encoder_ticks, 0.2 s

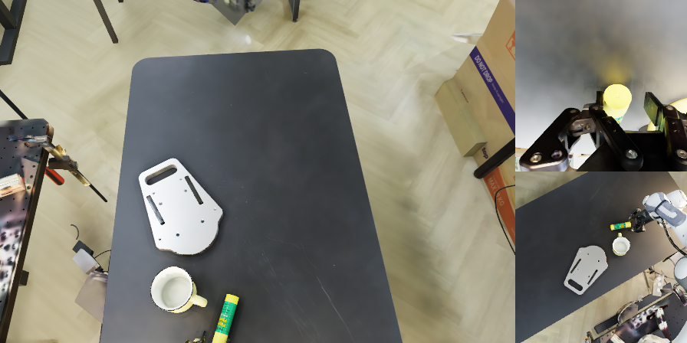R joints -53 73 25 -74 16 125 -121, 598 -256 20, 17 63 -76, -94 34 8, 48. Camera 691 -291 907, 3 46 -89, 100 -7 0
1440,2874,2327,1201,2226,3465,671,48

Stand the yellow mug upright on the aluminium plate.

1412,2724,2340,1043,2233,3493,683,48
